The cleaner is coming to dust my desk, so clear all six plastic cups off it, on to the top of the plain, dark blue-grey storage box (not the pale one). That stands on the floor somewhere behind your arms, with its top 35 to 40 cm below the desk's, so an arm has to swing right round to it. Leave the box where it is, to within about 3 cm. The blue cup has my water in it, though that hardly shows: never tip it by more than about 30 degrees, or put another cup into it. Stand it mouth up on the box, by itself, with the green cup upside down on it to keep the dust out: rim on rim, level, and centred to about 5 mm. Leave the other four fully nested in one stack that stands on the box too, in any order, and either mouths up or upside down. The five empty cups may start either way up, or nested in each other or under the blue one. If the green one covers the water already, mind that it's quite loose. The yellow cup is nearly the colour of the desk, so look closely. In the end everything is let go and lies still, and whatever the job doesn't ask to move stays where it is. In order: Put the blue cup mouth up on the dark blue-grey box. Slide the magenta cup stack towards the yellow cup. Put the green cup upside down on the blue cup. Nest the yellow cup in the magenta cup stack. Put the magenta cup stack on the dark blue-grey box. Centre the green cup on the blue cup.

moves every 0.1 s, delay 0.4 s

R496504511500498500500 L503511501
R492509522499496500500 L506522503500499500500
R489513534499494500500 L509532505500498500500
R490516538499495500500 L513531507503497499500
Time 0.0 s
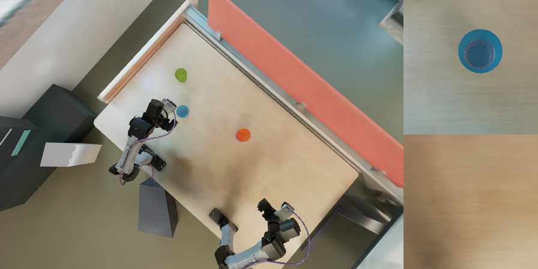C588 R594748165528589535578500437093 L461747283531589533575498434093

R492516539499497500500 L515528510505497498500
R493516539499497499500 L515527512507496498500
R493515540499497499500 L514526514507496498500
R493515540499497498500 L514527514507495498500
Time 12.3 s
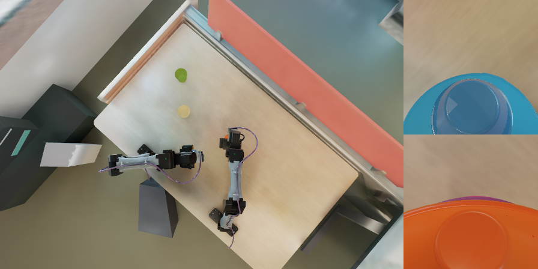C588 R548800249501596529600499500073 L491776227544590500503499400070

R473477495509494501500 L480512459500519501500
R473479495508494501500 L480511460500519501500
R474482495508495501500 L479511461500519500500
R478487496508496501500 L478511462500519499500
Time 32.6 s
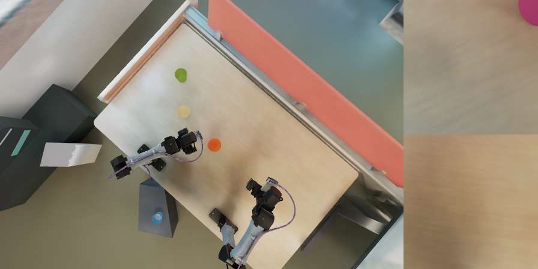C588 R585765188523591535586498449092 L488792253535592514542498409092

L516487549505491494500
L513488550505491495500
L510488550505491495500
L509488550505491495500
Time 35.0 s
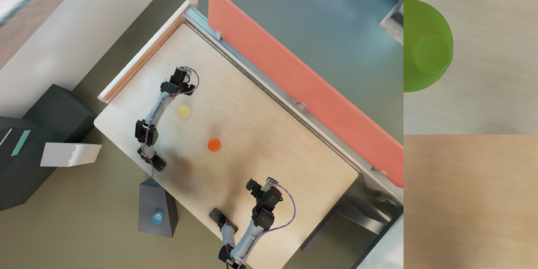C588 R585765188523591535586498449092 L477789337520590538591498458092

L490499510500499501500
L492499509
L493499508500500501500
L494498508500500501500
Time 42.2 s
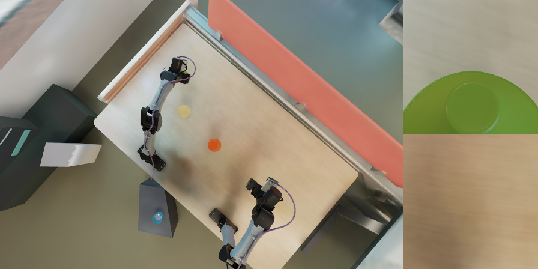C588 R585765189523591535586498449092 L472803355516591539593499464075

L500499500500500500507
hold
hold
R498498503504500505500 L500487500
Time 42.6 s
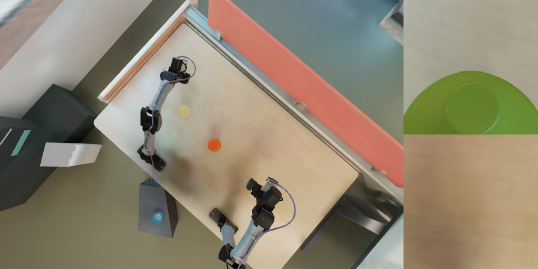C588 R585765189523591535586498449092 L472803355516591539593499464072

R496497505508501510500 L500474499
R493495508512501516500 L506467491498500497500
R490493511515501519500 L512467482497501495500
R487492514517500521500 L518476468494502492500
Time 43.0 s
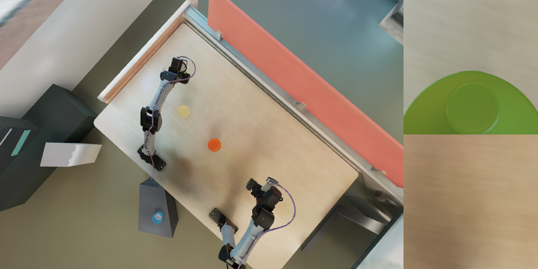C588 R585765189522591535586498449092 L472803355516591539593499464072

R486491516518500522500 L522474460493502489500
R484491517518500523500 L529470455494503486500
R484492516518499523500 L534469454494503484500
R483493515518499524500 L535473454493503484500
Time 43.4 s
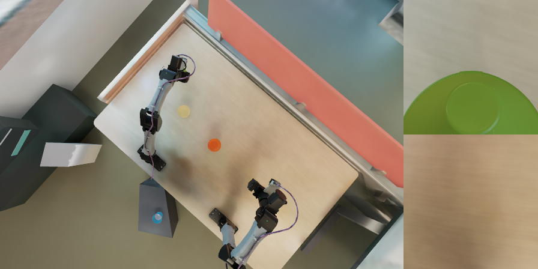C588 R585765189512590543583514447092 L472798354517591537593497464072

R483494515518499524500 L534476455493503484500
R483492515519499524500 L533478455493502484500
R483490515519499524500 L533477454493502483500
R484488515520499523500 L534475457494502483500
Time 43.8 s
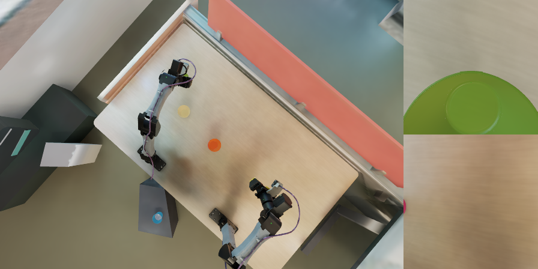C588 R583763192496582557576539449092 L477792343526592530592486463072

R485486515520499523500 L534473459495503482500
R484485514521499523500 L535473461496503481500
R485482513521500522500 L535473461496503481500
R485480512522500522500 L536473461496502481500
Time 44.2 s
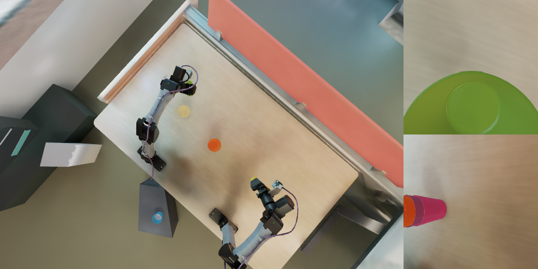C588 R580764195481570569564562454092 L484789329537591521589472464072

R485474512523500521500 L537472462496503481500
R485470511524499519500 L536472461496503481500
R486468511524499519500 L536472462496503481500
R487469510524499518500 L535472461495502481500
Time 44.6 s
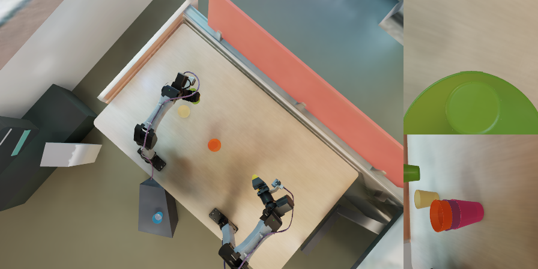C588 R577766199470553579545581462092 L491785317548587513584459465072

R488468510524499518500 L535472461495503480500
R488467509523499516500 L535471460495503480500
R488464508523498513500 L534471460495503480500
R488464506518497506500 L534470460495503480500
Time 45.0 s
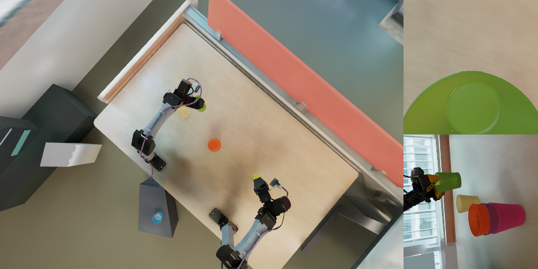C588 R574766203464532588523594475092 L499781305558581507578447467072

R490469503514496501500 L534470460495503480500
R493478501509497499500 L534470461495503479500
R493489500505497499500 L534469461495503479500
R493496500502497499500 L533469461495503479500
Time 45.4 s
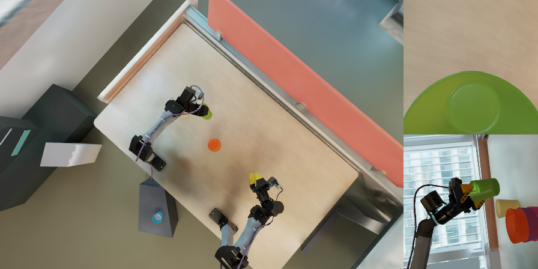C588 R572764206465510593502599490092 L506778293567574500571436471072

R493499500501497499500 L533468461495503479500
R494501500 L533467460495503479500
R496501500 L533466461495503479500
R498501500 L532465461495503478500
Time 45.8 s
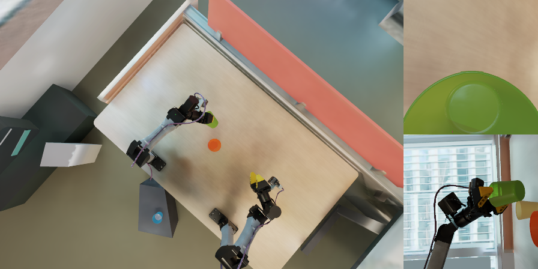C588 R572757206464502593502600499092 L514774281576565494562425475072

L531464461495503478500
L530463460495503478500
L530462460496503478500
L529461461496503477500
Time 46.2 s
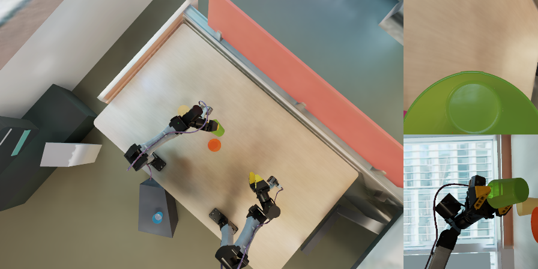C588 R570757207462501592502600500092 L521771269583555488552417480072

L528461462496502477500
L528461464496501477500
L528460465496500477500
L527460466496499477500
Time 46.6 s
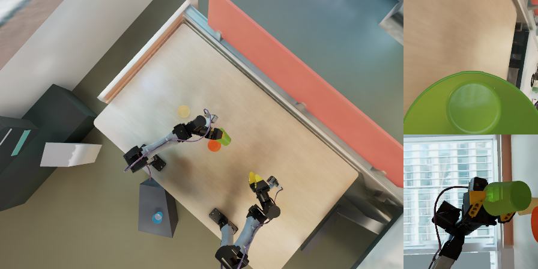C588 R570757207462501592502600500092 L529768257588543482541410486072

L527464468495499478500
L520472479497498483500
L519478483497498485500
L516481485497497486500
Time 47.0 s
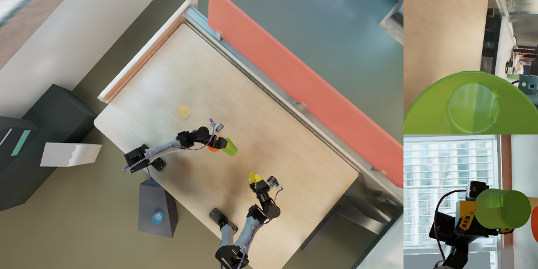C588 R570757207462501592502600500092 L537763244592529475528404491072

L516483483497498486500
L514484484497498487500
L511485488498498488500
L510485491498498489500
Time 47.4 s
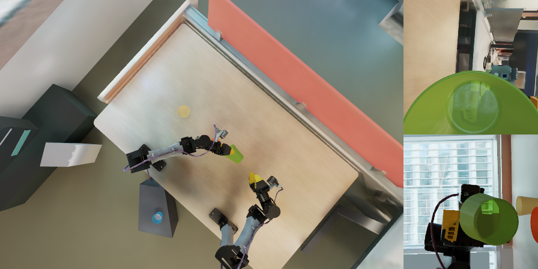C588 R570757207462501592503600500092 L542757236595517473517402495072

L508486492499498490500
L508487492499498490500
L507486491499498490500
L507485491499499490500
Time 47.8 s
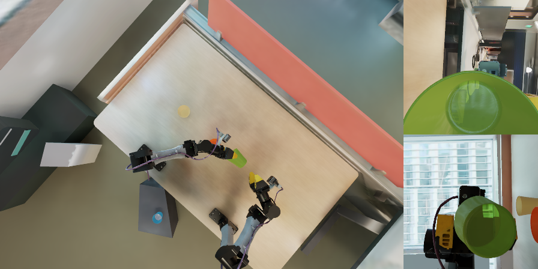C588 R570757207462501592503600500092 L546756231595511472511401498072

L507486491499499490500
L506486494499498491500
L504487497500498492500
L503486498500498492500
